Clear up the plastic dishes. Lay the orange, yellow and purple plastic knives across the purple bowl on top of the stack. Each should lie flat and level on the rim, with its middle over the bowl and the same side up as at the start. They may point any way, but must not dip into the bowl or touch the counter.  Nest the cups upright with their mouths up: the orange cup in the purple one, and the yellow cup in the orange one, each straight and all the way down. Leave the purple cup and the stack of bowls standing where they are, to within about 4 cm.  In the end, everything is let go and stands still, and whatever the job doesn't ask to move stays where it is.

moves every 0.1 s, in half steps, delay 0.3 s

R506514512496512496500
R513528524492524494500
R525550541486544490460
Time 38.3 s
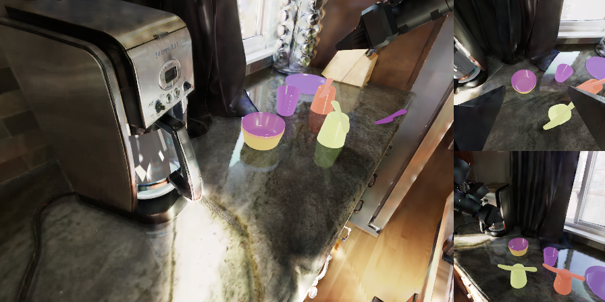C538 R558533380442561554568500573086

R533566555482556488460
R544580563476566489461
R548586563474568489483
R549590559472568493500
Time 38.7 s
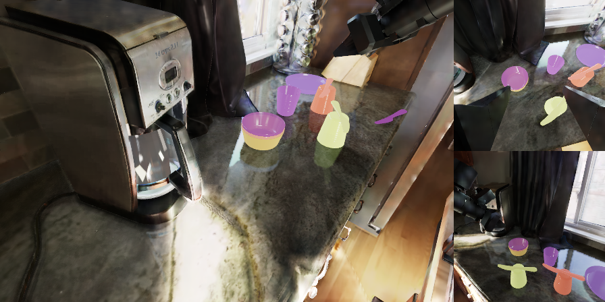C538 R560538384453566559579501562072

R549592557474566497500
R545596547478558499500
R539596539480548500500
R523578523488528502500
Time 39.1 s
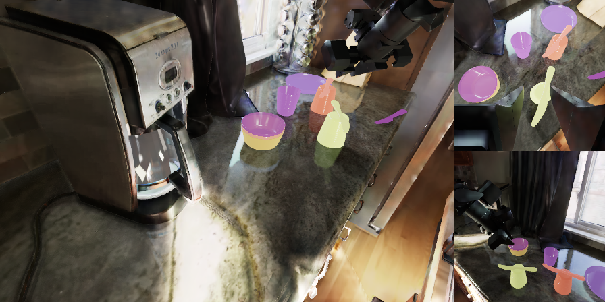C538 R570555396488579560598499520035

R510558512494514502500
R502528504
R502508500
hold
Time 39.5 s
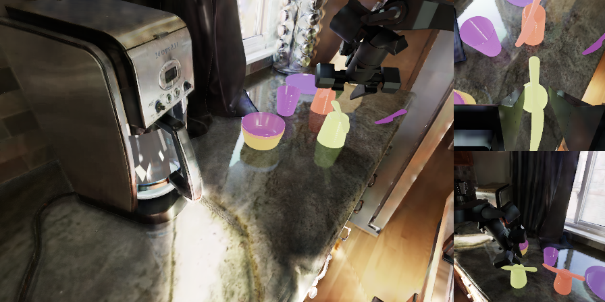C538 R578575404508586550599500485032

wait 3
R500516500
R502532500
R500534498
R498528500
